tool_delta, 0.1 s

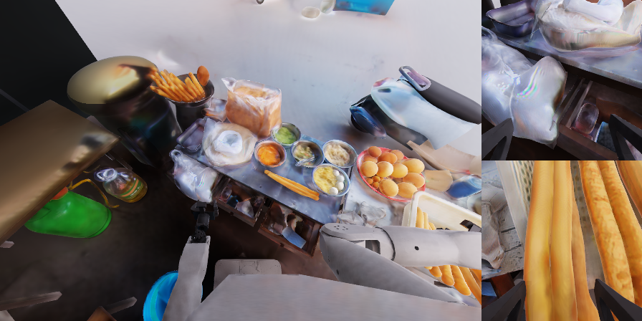R 773 714 62, 18 97 15, 68 -1 -73, 62. L -183 878 286, 0 34 94, 100 0 0, 89. Base. Camera 993, 0 85 53, 100 0 0

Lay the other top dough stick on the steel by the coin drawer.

R511482502502499500499 L500500500 B500500500
